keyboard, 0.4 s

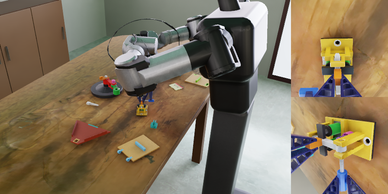R 25 739 1215, -4 71 -70, 2 70 71, 11. L -16 727 1172, 0 100 1, -100 0 3, 9. Camera 788, 0 51 86, 100 0 0

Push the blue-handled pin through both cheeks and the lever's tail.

R> a10 w1 x11 L> x9
